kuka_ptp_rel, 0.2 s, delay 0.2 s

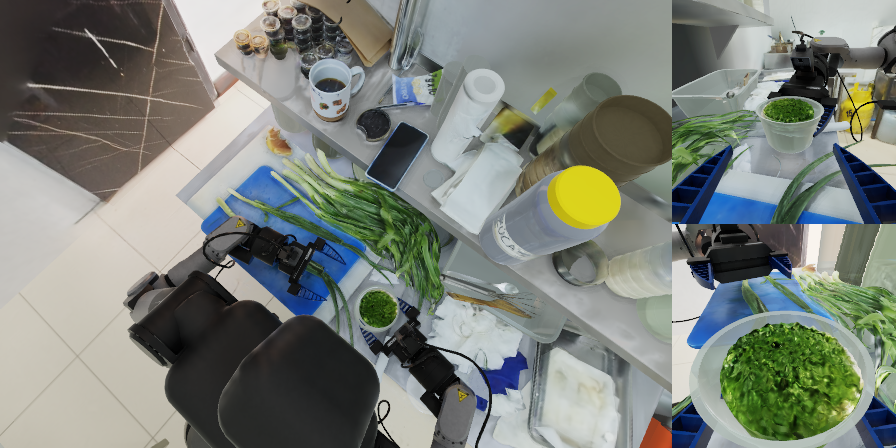R joints 9 -36 4 -118 79 -66 11, 252 -60 72, 17 94 -29, 98 -17 0, 97. L joints 17 35 3 -121 -64 -68 -3, 235 78 130, 19 -98 -9, -98 -19 0, 101. Camera 139 -13 1014, 24 19 -95, 63 -78 0

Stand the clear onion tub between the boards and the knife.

R: PTP_REL {A1 -0.05, A2 0.24, A3 0.17, A4 0.76, A5 -0.02, A6 -0.12, A7 -0.76}
R: GRIP(56.1)
L: PTP_REL {A1 0.55, A2 -0.02, A3 0.56, A4 -0.24, A5 0.26, A6 0.07, A7 0.05}
L: GRIP(102.2)
